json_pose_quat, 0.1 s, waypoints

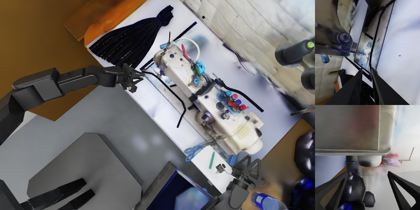R 678 -407 169, 95 31 11, -12 1 99, 99. L 604 163 77, 74 -40 -53, -65 -26 -71, 22. Camera 437 -128 980, 14 15 -98, 74 -67 0
{"right": {"position": [0.678, -0.407, 0.169], "rotation": [0.453, 0.378, 0.549, 0.592], "gripper": 0.099}, "left": {"position": [0.604, 0.163, 0.077], "rotation": [0.121, -0.643, 0.595, -0.467], "gripper": 0.022}}

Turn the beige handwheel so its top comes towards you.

{"right": {"position": [0.660, -0.408, 0.176], "rotation": [0.447, 0.372, 0.547, 0.602], "gripper": 0.100}, "left": {"position": [0.604, 0.163, 0.078], "rotation": [0.115, -0.641, 0.596, -0.469]}}
